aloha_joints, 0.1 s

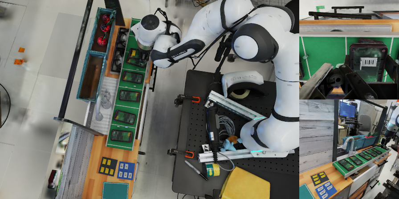R joints -53 49 25 -102 -37 151 -7, 585 -315 143, 9 -4 -99, -3 100 -5, 59. Camera 455 201 1291, 5 -24 -97, -98 -19 0
[-0.924, 0.853, 0.429, -1.783, -0.639, 2.636, -0.128, 0.66]

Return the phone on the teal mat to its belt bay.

[-0.982, 1.015, 0.479, -1.534, -0.571, 2.534, -0.307, 0.21]
